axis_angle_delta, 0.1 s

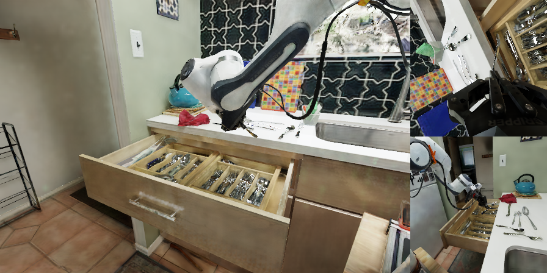R 572 -113 64, -6 -76 -65, 26 62 -74, 4. Camera 137 522 298, 67 -66 -34, -70 -71 0

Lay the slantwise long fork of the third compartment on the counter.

position: 0.3 -4.1 0.4; rotation: -0.73 0.32 0.60 11.7; gripper: 0.0
